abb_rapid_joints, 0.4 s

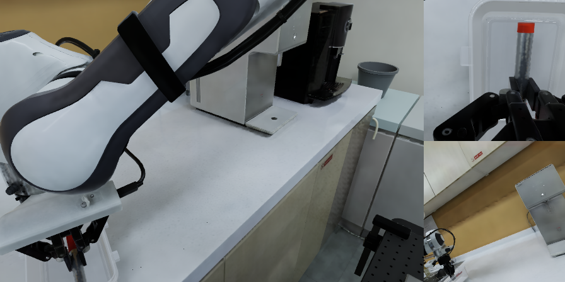R joints 15 26 22 -106 -12 130 61, 514 372 54, -3 0 -100, 32 95 -1, 16. Camera 139 464 467, 57 -64 -51, -75 -66 0
MoveAbsJ [15.1,26.1,22.5,-105.8,-12.0,129.8,61.5], vmax, fine, tool0;
g_MoveTo 16.1;

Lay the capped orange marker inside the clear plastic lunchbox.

MoveAbsJ [16.2,28.7,21.4,-106.3,-14.3,133.9,64.1], vmax, fine, tool0;
g_MoveTo 0.4;
